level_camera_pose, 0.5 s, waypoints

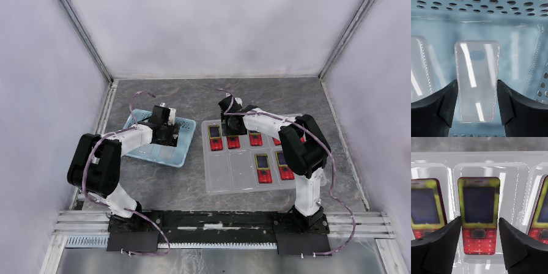R 101 827 496, -2 88 48, 100 -1 5, 55. L -190 831 454, 9 88 47, 98 0 -20, 60. Camera 857, -2 87 50, 100 3 0
R525707374498588548600499505055 L453708363509588547598500480060

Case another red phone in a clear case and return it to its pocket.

R524691375486587547599516501040 L454680364513587548598495481044
